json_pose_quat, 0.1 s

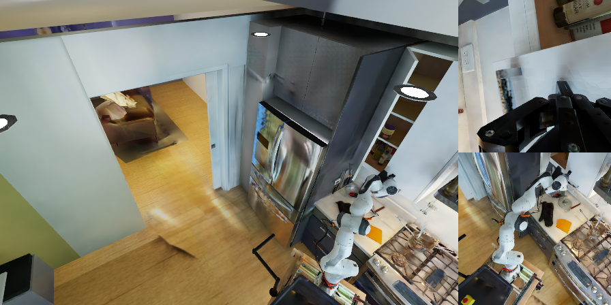R 872 -26 599, 91 12 -40, 42 -30 86, 0. Camera -1034 161 2027, 58 49 -65, 65 -76 0
{"arm": {"position": [0.872, -0.026, 0.599], "rotation": [0.283, 0.656, 0.520, 0.469], "gripper": 0.000}}

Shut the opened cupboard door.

{"arm": {"position": [0.894, -0.019, 0.604], "rotation": [0.289, 0.647, 0.519, 0.478]}}
